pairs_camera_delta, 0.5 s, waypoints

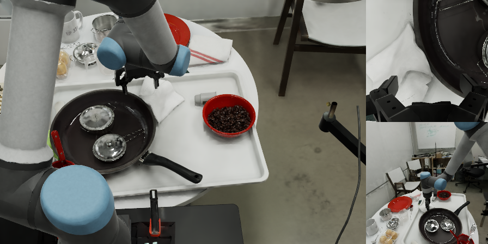R -129 -103 1355, 0 65 76, -97 20 -17, 85. Camera 1084, 0 -63 -77

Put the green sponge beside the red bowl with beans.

position x=+118 y=-94 z=+135 rotation rx=-0.7 ry=+2.0 rz=+2.3 grip=+1
